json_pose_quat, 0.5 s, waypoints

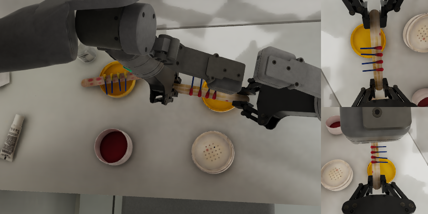R 321 -170 51, 17 83 -54, 98 -20 1, 15. L 343 -58 47, -1 -7 -100, -98 19 0, 15. Camera 154 -199 715, 22 23 -95, 4 -97 -23
{"right": {"position": [0.321, -0.170, 0.051], "rotation": [0.302, -0.679, -0.555, -0.375], "gripper": 0.015}, "left": {"position": [0.343, -0.058, 0.047], "rotation": [0.026, 0.636, -0.771, 0.024], "gripper": 0.015}}

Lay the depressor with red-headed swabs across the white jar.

{"right": {"position": [0.250, -0.043, 0.055], "rotation": [0.296, -0.687, -0.542, -0.382], "gripper": 0.011}, "left": {"position": [0.278, 0.069, 0.052], "rotation": [0.028, 0.618, -0.786, 0.022], "gripper": 0.011}}
